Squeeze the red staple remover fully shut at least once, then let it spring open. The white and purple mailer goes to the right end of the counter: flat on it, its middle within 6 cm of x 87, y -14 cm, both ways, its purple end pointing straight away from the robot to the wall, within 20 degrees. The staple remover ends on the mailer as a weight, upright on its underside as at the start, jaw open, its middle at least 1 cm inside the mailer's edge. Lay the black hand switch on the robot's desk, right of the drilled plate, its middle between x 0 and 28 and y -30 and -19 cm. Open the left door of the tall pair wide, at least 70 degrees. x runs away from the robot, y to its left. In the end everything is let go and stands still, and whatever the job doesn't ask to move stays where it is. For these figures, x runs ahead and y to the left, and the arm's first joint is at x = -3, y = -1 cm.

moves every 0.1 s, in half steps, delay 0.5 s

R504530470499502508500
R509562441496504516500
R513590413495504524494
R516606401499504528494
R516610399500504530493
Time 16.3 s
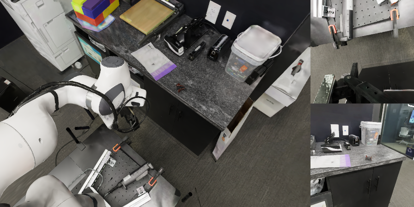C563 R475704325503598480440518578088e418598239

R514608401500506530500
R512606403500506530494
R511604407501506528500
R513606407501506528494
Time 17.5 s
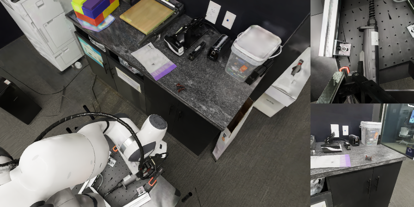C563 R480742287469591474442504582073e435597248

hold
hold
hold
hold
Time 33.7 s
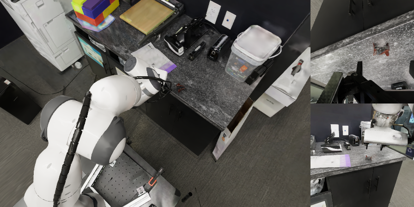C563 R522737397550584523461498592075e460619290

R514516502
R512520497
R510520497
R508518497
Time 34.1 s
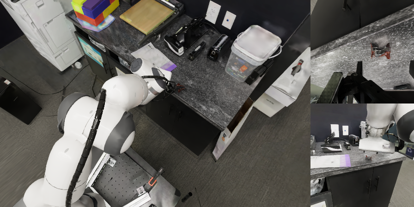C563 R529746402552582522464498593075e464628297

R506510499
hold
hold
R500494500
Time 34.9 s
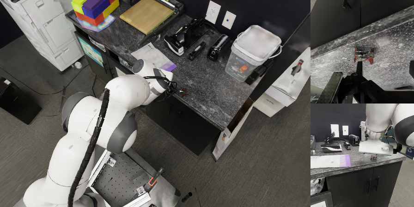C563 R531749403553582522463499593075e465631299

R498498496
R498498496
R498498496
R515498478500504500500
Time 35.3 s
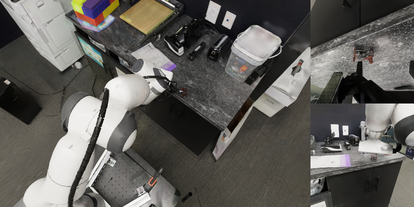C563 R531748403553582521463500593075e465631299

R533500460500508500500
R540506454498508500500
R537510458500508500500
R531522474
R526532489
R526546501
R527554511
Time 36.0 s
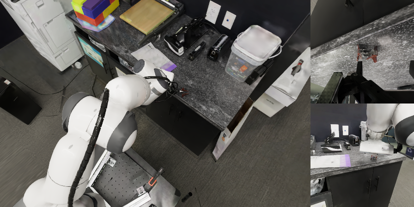C563 R534749401554582520466500594075e465631299

R528554520503496504500
R527550523503496504500
R521536523505496505500
R519530523505494505500
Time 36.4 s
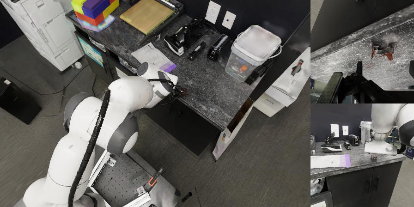C563 R539750397556581517469502595075e467632299

R515526522506494503500
R516526520506494503500
R512522518503494504500
R512524518505494505500
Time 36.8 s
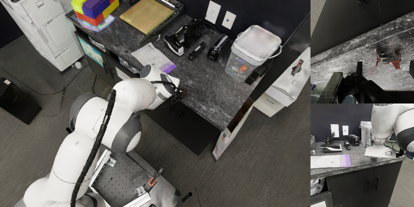C563 R542756396556581515470503595075e468635301

R512526518505494505500
R514526518503494504500
R512524516503494504460
R510520515503494504460
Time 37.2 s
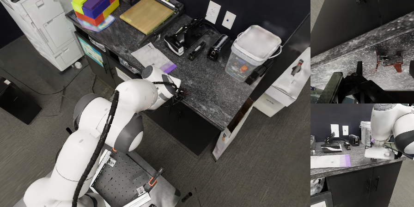C563 R544758397556581515471503596075e470638302

R506516515503494504460
R505512513503492504460
R505512513503492504460
R505512511503492504460
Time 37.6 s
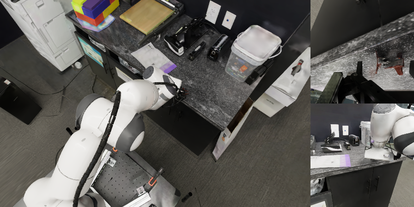C563 R545760398556581515471502596073e470640302

R503514506502494504465
R502514504502496504474
R498514502500498502477
R494514501500500502477
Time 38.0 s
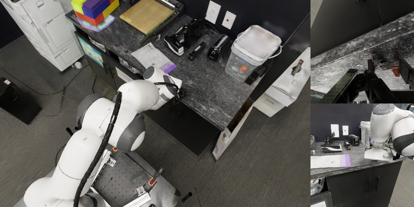C563 R546761398556581516471502596040e471641303

R492514499500500502477
R492514499
R492514499
R492514499
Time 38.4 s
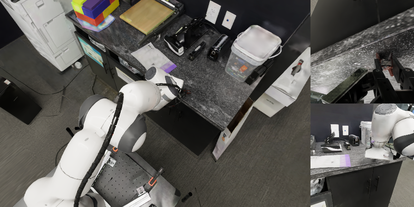C563 R547761400555581518468500595024e472642303

R492514499
R492514497
R492514497
R492514497
R492514497
R492514497
R492514497
R492514497
R492514497
R492514497
R492514497
R492514497
R492514497
R492514497
R483472506500496502490
R472428513500492502490
R457424537500482502490
R449424554500474502490
R442436565500468500490
R456454545498478500490
R458466549498476500490
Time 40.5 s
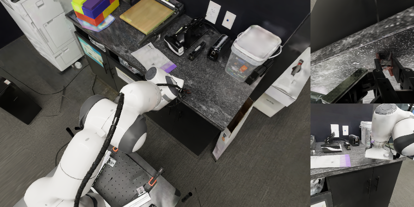C563 R547760400555581519467500594024e472642302

R457470557500474500490
R451472573500468500490
R465478556500478500490
R464480562500476500490
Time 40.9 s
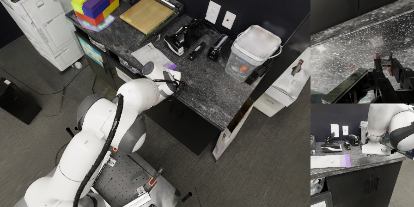C563 R540754409551582527454500589024e471640302

R462480568502474500490
R454480581502468500490
R466482562502476500490
R464482566502476500490
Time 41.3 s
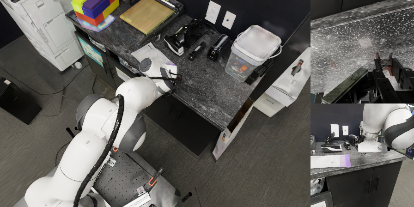C563 R533751417547582533442500581024e471641302

R461480572502474500490
R452478583502468500490
R464480566500476500490
R462484568500474500490
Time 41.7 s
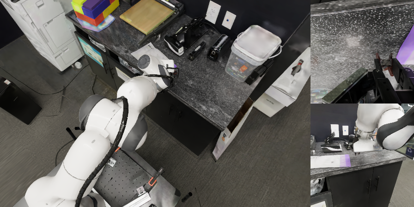C563 R527750427541582539431500572024e472644304

R461488572500472500490
R456490577498470500490
R464492564498478500490
R476510549498486500490
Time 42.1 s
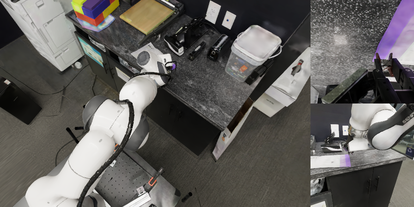C563 R521749436535582545421500562024e473649306

R485524538496490498490
R491524527496494498490
R491526523
R490520519
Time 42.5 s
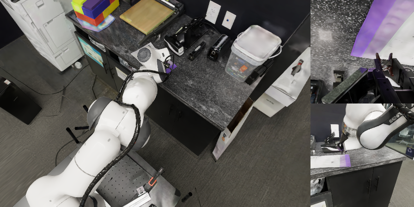C563 R515749446528581551413499549024e474656308

R488508517
R488504515
R488502513
R488502513
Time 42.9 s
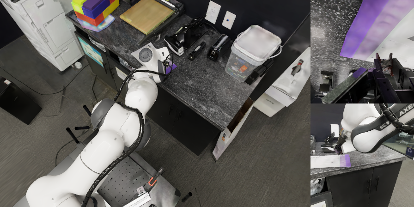C563 R514753450525581553410499544024e475663310

R487504510
R487504510
R487506510
R487500510
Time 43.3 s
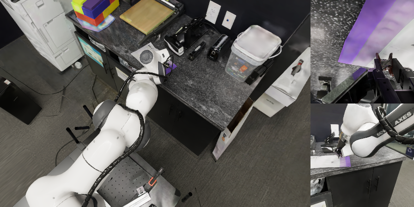C563 R514757451524581553410499543024e474668311

R487496508
R487494508
R485494506
R485494506
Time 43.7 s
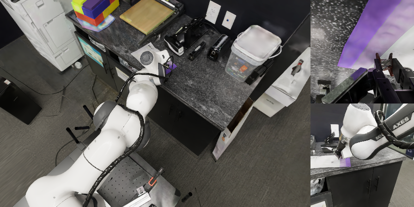C563 R514760451524581553410499543024e474670311

R485494506
R487496505
R492496503
R498496498
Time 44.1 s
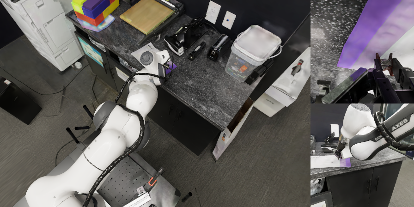C563 R514760452524581553410499543024e474671311

R504494497
R507496495
R507496495
R503496494
R500496496
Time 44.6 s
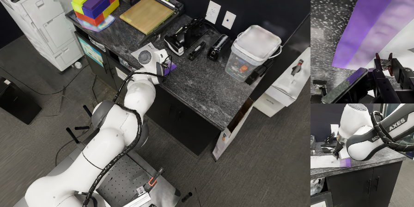C563 R512760453525581553410499543024e472671312

R498496496
R498496496
R498498496
R497500496
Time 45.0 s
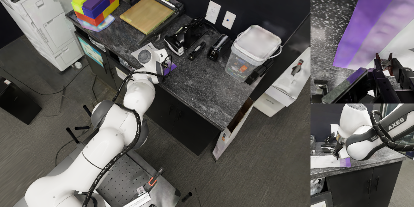C563 R512760453525582552410500544024e472671313

R497502496
R497502496
hold
hold
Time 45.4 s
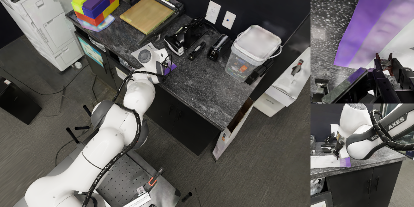C563 R513759453526582552410500544024e472671313

hold
hold
hold
hold
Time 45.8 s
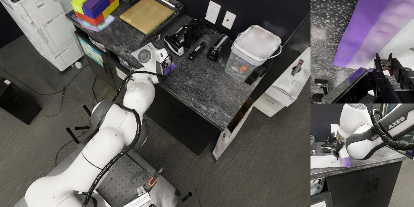C563 R512759453525582552410501543024e472670312

hold
R500500502500500502540
R500500502500500500540
R500500502500500500540
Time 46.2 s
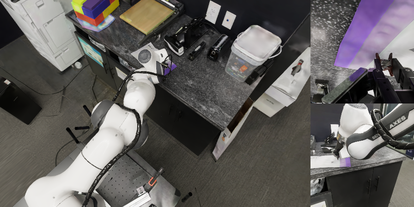C563 R513759452525582551410501543024e472670312

R500500502500500500536
R500500502500500500528
R500500502500500500519
R500500502500500500511
hold
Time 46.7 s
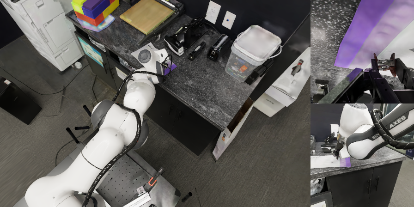C563 R513759452525582551410500544037e472670312

hold
hold
hold
hold
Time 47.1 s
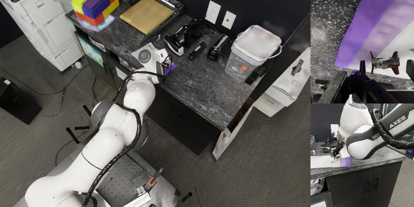C563 R513759452525582551410500544068e472670312

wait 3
R489466478498496498500
R475430457497492496500
R466430450490480487505
R460440445484470480505
R460468447479460475505
R462496451475456473500
R465510459475454471500
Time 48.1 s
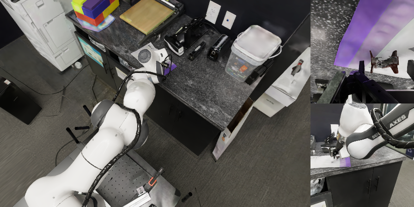C563 R512758452525582551410501543069e472668312

R468514468476454469500
R469514474476454469505
R470510478476454469505
R472508482476454469505
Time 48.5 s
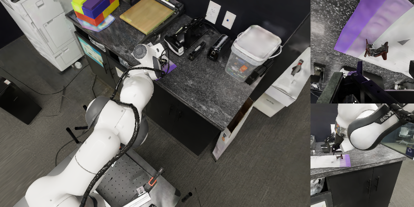C563 R508749448526583550406511531075e472657309

R472508484476454467500
R472510484478452467500
R472514484478452467500
R474518485478454467505
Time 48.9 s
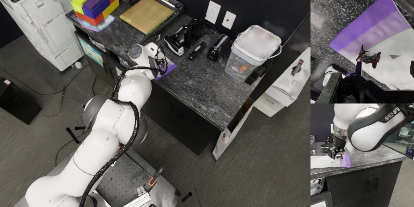C563 R503752445527585545404526508079e471654309

R478522485476454467505
R481532488478454467506
R485540492478456467500
R491536495485466474500
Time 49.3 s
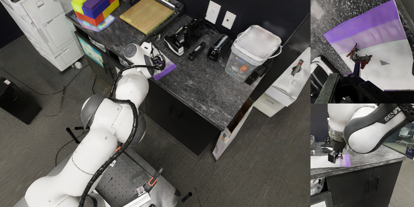C563 R499754443529586542410539483081e470653310

R496540498490474481500
R500540502494480485500
R502538504495484487500
R501534508497486490500
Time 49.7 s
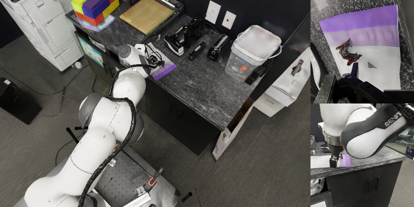C563 R495757442533586538422548459088e468654311

R501530512499488492500
R502526514499488492500
R502526516499488492500
R502526516499488490500
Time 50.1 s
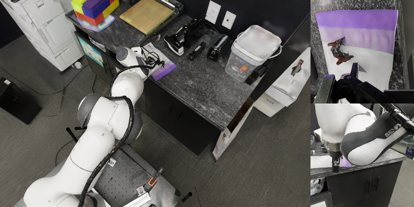C563 R494762440535586537432551447088e467655312

R502522516501490492500
R502518516503492492500
R502512516503494494500
R502508516505494495500
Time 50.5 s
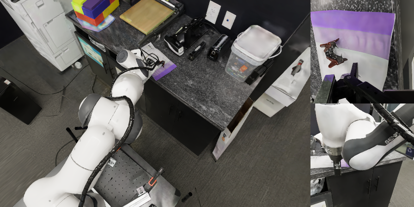C563 R494765439536586536435550443088e467657312

R500506516505494495500
R500508516504494497500
R498508516504496498500
R496506514
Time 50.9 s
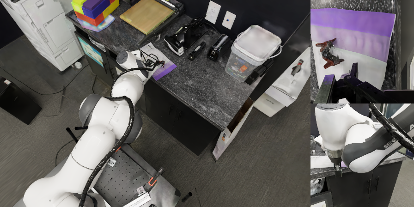C563 R494768439536586535437551441088e466658313

R499504510
R500502504
R502498502
R500498500
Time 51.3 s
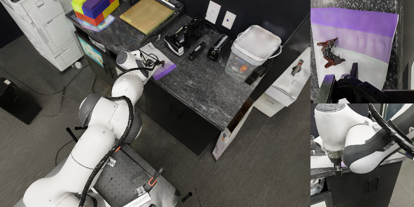C563 R495768440538585536439552440088e466659313

hold
hold
hold
hold
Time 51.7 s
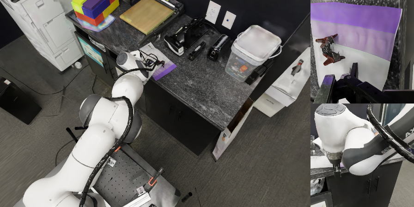C563 R494769441537585538440553440088e466660314

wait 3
R494512499
R490526503
R492528503
R494528503
R501522506
R505518507
R507512509
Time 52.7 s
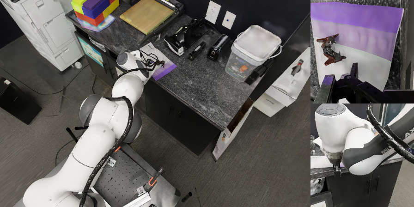C563 R494769442537585538440553440088e466661314

R505506509
R496504498
R488504486
R481504477
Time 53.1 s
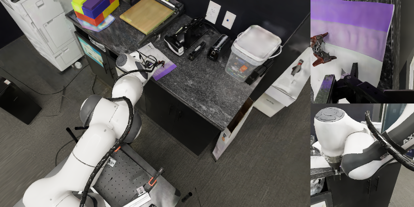C563 R493773441536586537440552439088e465663315

R474504465
R476504465
R475502459
R475502457
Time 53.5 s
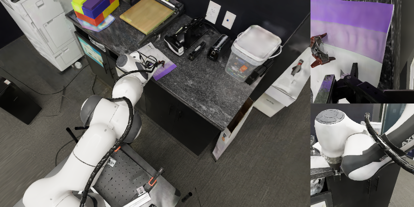C563 R493773441536585537440552439088e465663315

R477502455
R483502460
R485502460
R484502462
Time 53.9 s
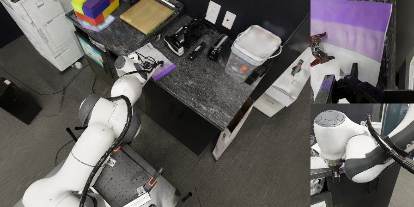C563 R491774441537584539440554440088e465662315

R483502462
R483502460
R484502464
R488502468
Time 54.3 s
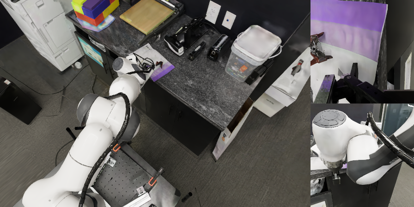C563 R488774438537584539440553440088e464659315

R491502473
R493502475
R495502477
R496502479
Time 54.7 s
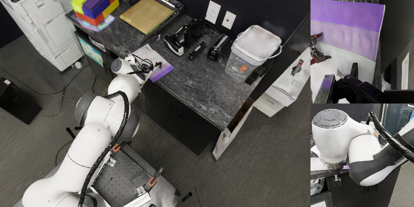C563 R487774436537585539440553440088e464657314

R498502484
R499502490
R500502496
hold
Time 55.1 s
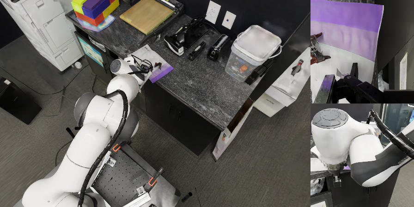C563 R486774435537585539440553440088e463655314

hold
R502502504
R502502504
R502502504
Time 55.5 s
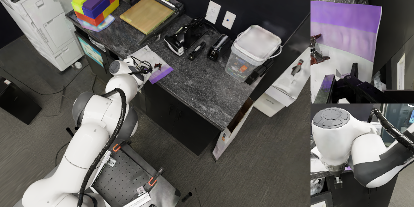C563 R485774432537585538440553440088e463653313

R502502504
R502502504
R502502504
R502502504
R502484504
R503466506
R507450523509506489500
R514436538519512480500
R512442536517512480500
R507454529512508485500
R506466517505506491500
R511474511503504492500
R513476508501502494500
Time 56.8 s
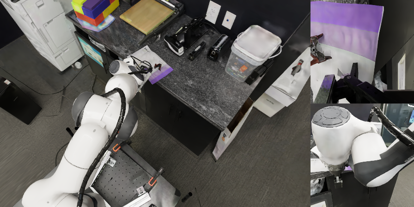C563 R486772433538584539440554442088e462653313

R511476507501502494500
R507478507
R502484504
R498492502
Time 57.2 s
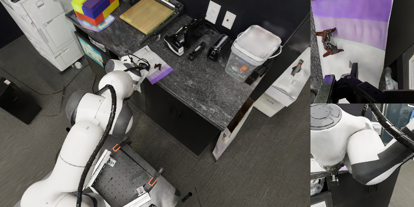C563 R485769436544580542441560447088e458651315

hold
R496504498
R498506496
R498504496
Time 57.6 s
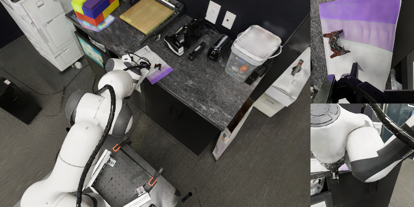C563 R487766437546579542441562448088e458651315

R498504496
R498504496
R498504498
R500504498
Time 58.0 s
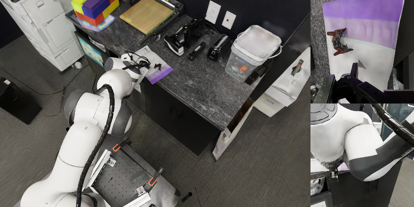C563 R487765437547578542442562448088e458650315

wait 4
R500500500
R500500500502498500460
R498500500502498500460
R498500500502498500460
R498500500500498502460
R498500502500498502460
R498500502500498502460
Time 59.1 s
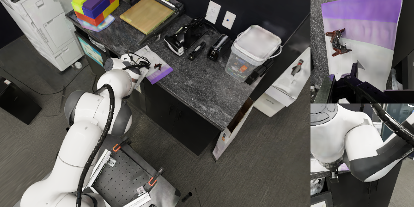C563 R487765437547578541442562447087e458650315

R496500502500498502460
R496500502500498502460
R498500500500500502469
R498500500500500500478
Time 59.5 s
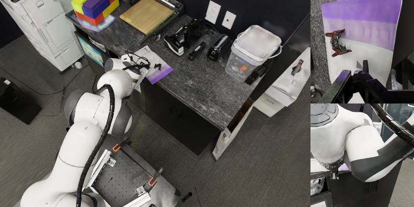C563 R487766436547578541442563447054e458650315

R498500500500500500485
R498500500500500500486
R498500500500500500486
hold
